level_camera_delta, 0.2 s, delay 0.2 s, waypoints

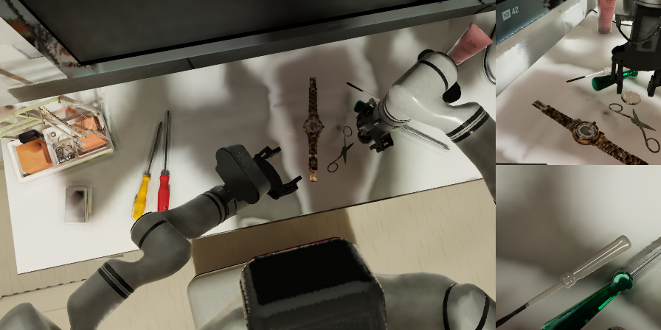R 247 986 230, 0 100 0, 48 0 -88, 44. L 70 944 157, 62 65 44, 57 0 -82, 61. Camera 1017, 0 99 17, 100 0 0

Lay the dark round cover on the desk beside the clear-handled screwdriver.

R514448498500500500499 L500500500500500500501
